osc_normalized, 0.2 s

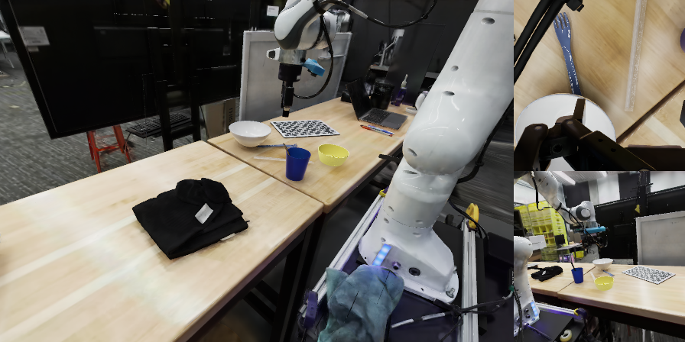R 468 -193 179, 1 -1 -100, -59 81 -2, 89. Camera 25 583 470, 49 -70 -52, -79 -61 7

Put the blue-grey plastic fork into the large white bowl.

[0.033, -0.154, -0.089, -0.001, 0.007, 0.061, -1.00]
